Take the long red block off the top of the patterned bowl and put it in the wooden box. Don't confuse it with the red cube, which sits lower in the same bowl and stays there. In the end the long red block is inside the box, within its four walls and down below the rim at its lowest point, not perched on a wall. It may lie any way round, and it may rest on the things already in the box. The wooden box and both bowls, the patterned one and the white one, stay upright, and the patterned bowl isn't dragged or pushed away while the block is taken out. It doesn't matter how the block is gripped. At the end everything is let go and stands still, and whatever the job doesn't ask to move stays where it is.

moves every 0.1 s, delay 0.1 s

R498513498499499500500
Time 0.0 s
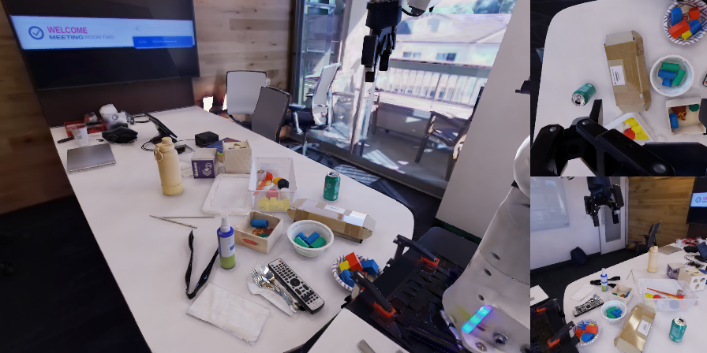C528 R568529429513598513439518423088e618457316

R495526495498497499500
R492539493496495499500
R490547492496494499500
R489549491496493499500
R489549491495492499500
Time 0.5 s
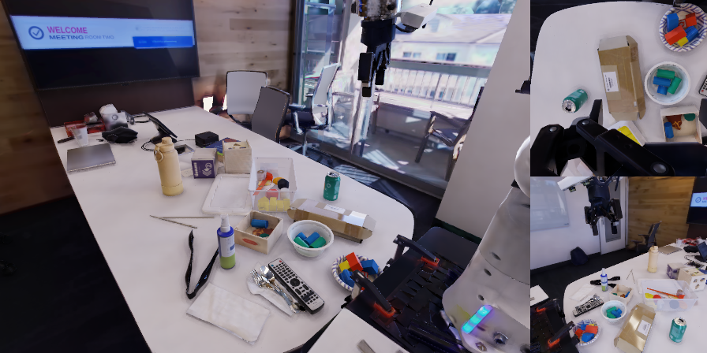C528 R567539427515598509442517421088e617457318

R490548491495492499500
R490548491495491500500
R492538493496493500500
R493538493496493501500
R492540493495492501500
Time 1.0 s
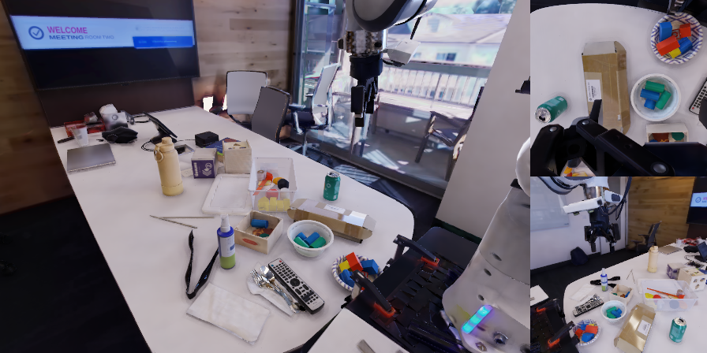C528 R564556424518598504448513415088e613455323

R492545492494491500500
R493537493495493501500
R492539493495493500500
R492541492494492501500
R492545491493492500500
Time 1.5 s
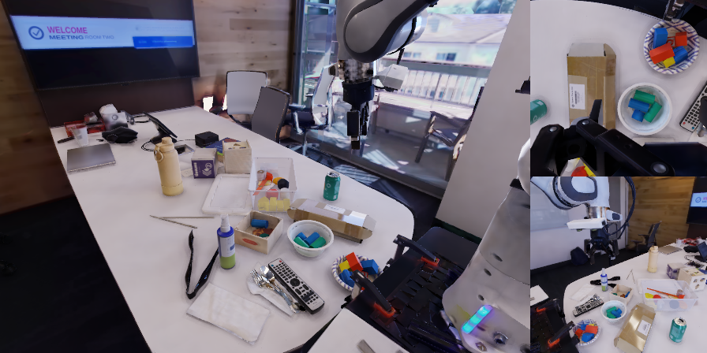C528 R562571421520598500456509411088e608454330

R493538492494493501500
R493540493494493501500
R493541492494492501500
R493546491493492501500
R494538492494494501500
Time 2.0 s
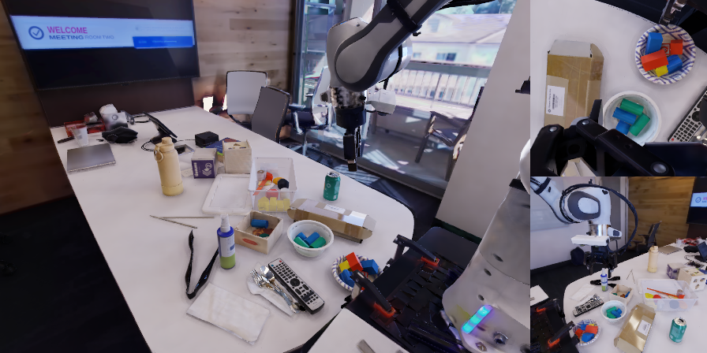C528 R560586418522597495464503407088e601455339

R494540492494493500500
R495541492494493500500
R494545492494492500500
R495538493494494501500
R496540493494494500500
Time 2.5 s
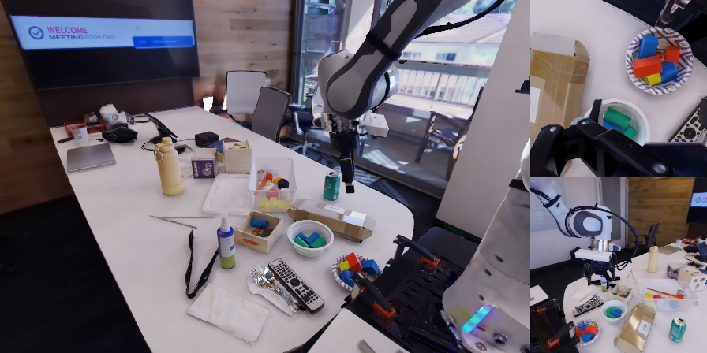C528 R560601415525596490472497404088e593457349

R497542493494493500500
R496545493494492500500
R495537495495494500500
R495539495495494500500
R496541495495494500500
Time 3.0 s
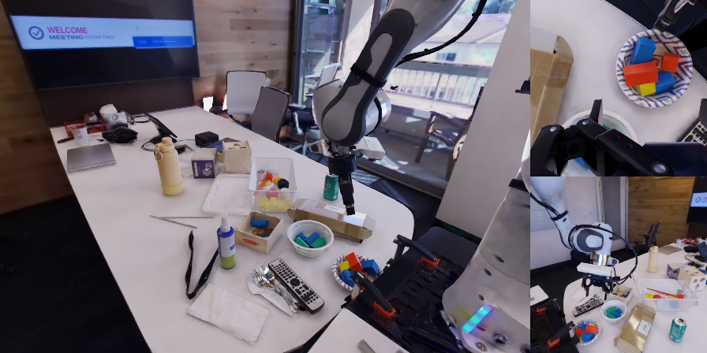C528 R560616411528595485480491403088e584462359

R497546494494493500500
R497538496495494500500
R499540496495494500500
R500540497495495500500
R501539497495495500500
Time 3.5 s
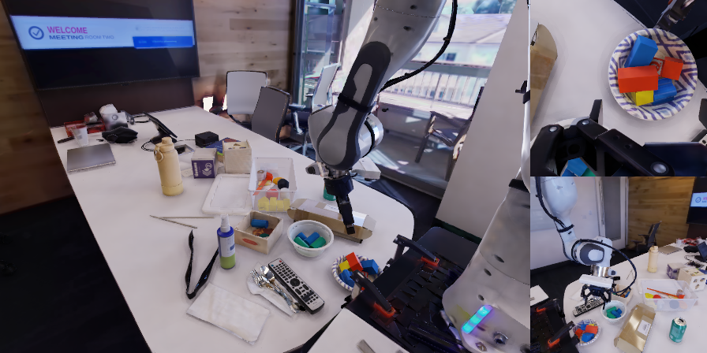C528 R561630408531593482487485402088e575469368

R501536497496496501500
R500528499497497501500
R501523500497497501500
R501518501498497501500
R500515501498498502500
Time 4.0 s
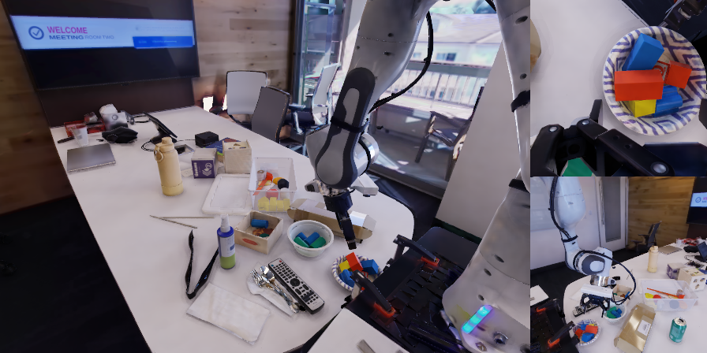C528 R563641405534592479491481402088e569476375

R500513501499498502500
R501512501
R501511501499498502500
R501510502
R501510502
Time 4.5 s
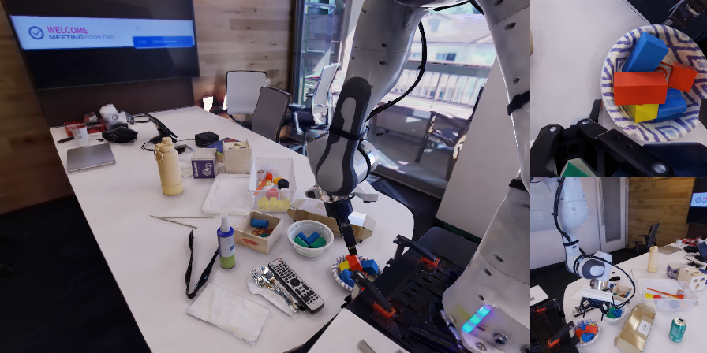C528 R563645405534592479492480402088e567479378

R500508503
R500505503
R499503503
R499501503
R499501503
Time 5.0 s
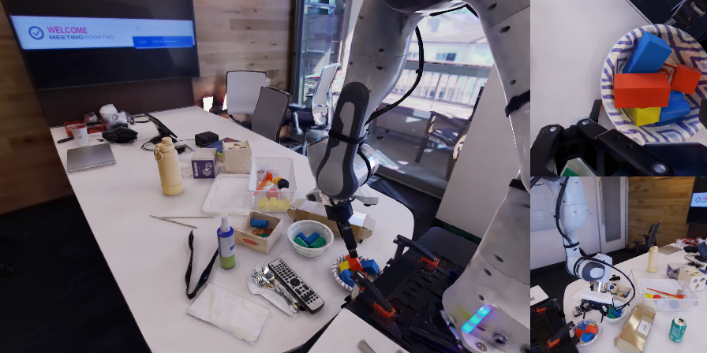C528 R564648404534592478492480402088e566481379

R499500503
R499500502
hold
hold
hold
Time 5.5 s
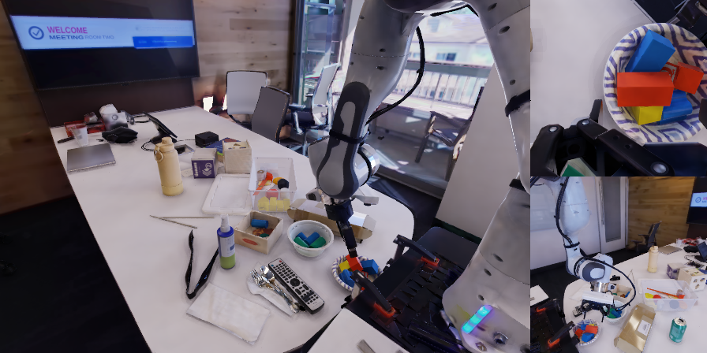C528 R564648405533592478493479402088e566481380

hold
R503506498
R506511497
R507512497
R508514496
R508513497
R508512498
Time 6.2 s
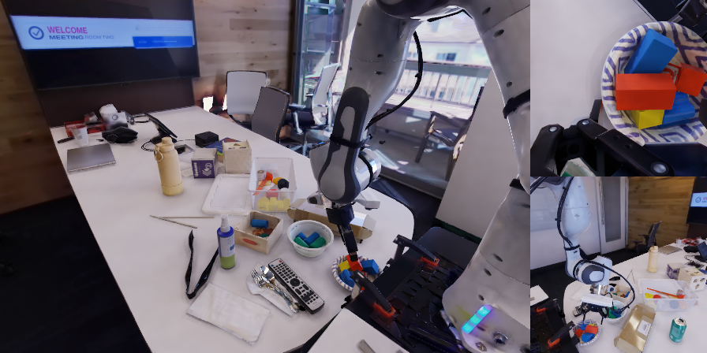C528 R565651404532592478494479402088e566483381

R507510499
R507509500
R507509501
R507509501
R506507502
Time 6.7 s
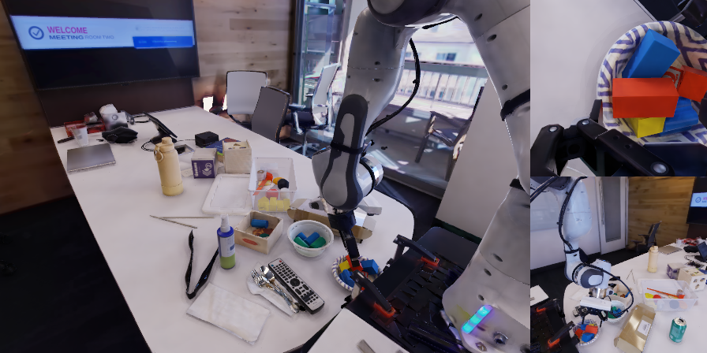C528 R566654403532592478493479403088e564486383

R506505503
R505503503
R505501504
R504501503
R504500503
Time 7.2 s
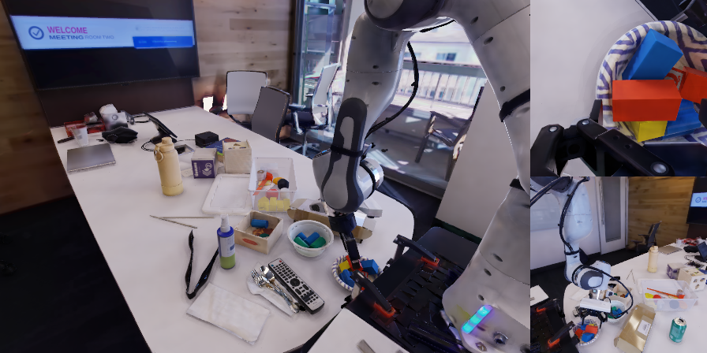C528 R566656402532592478493479403088e564487384

R504500503
R502500502
R501501501
hold
hold
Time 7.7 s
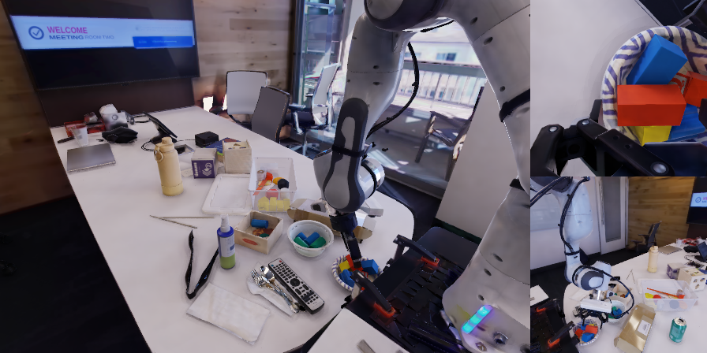C528 R568656403532592478494479402088e564487384

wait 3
R499499499500500499460
R500499499500500499460
R500499499500500499460
R501499500499500499460
R501499500499500499460
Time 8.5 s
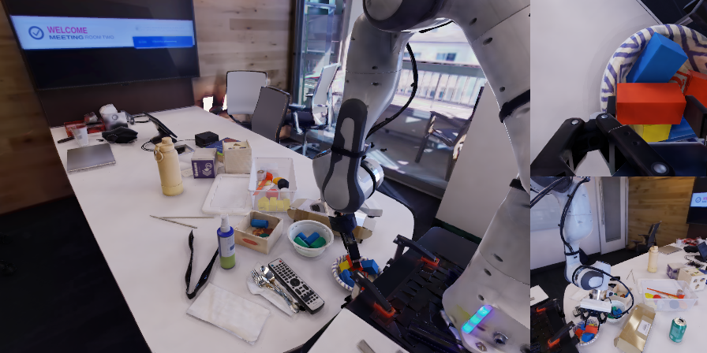C528 R567656403533592479494479402065e563488384

R501500499499500499460
R501500499499500499460
R501499499499500499460
hold
hold
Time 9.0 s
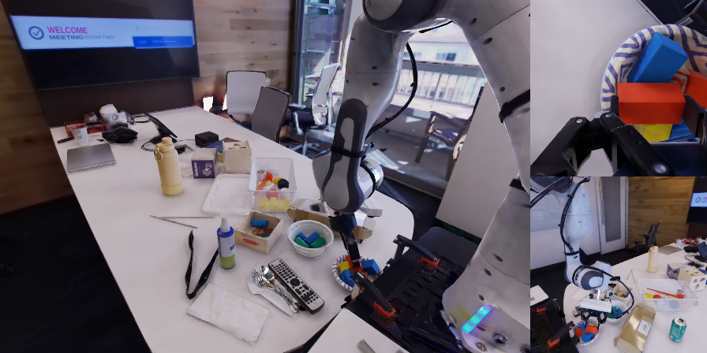C528 R567656403533592479494479402060e563488384

hold
hold
R500493499
R499486498
R496471499500498501490
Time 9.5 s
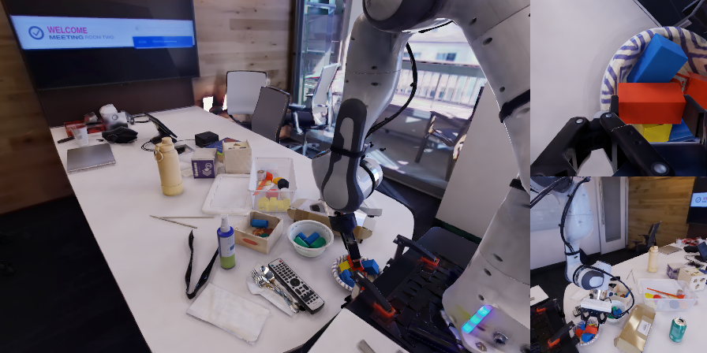C528 R568656403534591478494479402060e564487383

R493457499500496503490
R481443504500488505490
R472434506499482508490
R465440509499478509490
R464450511499478509490
